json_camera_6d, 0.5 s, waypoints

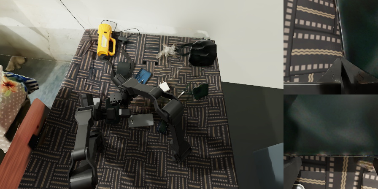R -116 74 952, -31 50 81, -6 -86 51, 85. L -218 107 921, 14 3 99, 99 -3 -14, 0. Camera 897, 2 -50 -87
{"right": {"position": [-0.116, 0.074, 0.952], "rotation": [-0.947, -0.110, -0.302, -0.063, -0.858, 0.510], "gripper": 0.085}, "left": {"position": [-0.218, 0.107, 0.921], "rotation": [-0.023, -0.999, 0.037, 0.989, -0.028, -0.142], "gripper": 0.000}}

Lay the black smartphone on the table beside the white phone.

{"right": {"position": [-0.123, 0.079, 0.958], "rotation": [-0.929, -0.120, -0.349, -0.072, -0.869, 0.490], "gripper": 0.085}, "left": {"position": [-0.214, 0.111, 0.928], "rotation": [-0.016, -1.000, 0.017, 0.989, -0.019, -0.146], "gripper": 0.000}}
